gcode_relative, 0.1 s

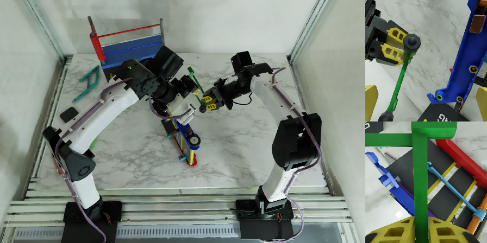R 337 -96 202, 1 77 -64, -54 -53 -65, 10. L 280 -17 286, 22 -48 -85, -48 70 -53, 92. Camera -170 -5 946, 50 -1 -87, -1 -100 1

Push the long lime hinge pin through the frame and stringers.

T1 G91 G1 X7.9 Y0.6 Z-1.5 A0.5 B-5.4 C1.9 S0.0
T2 G91 G1 X7.6 Y7.2 Z-0.5 A-3.3 B4.3 C4.2 S93.0
